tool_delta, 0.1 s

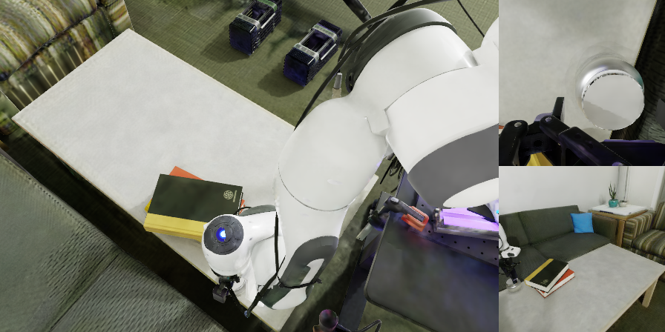R -38 935 190, 2 100 1, -43 1 -90, 89. Camera 1007, 0 88 47, 100 0 0

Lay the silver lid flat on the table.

R498504510499499500500
